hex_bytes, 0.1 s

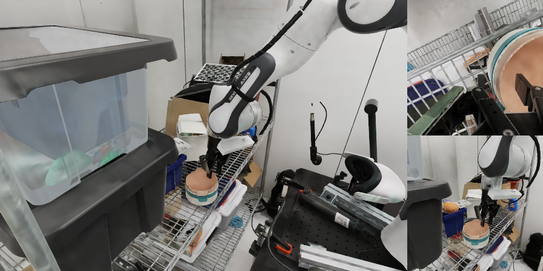R 39 570 716, -8 99 -7, -80 -10 -59, 42. Camera 650, 0 49 87, 100 0 0

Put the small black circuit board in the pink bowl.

84583B7308107DF816858
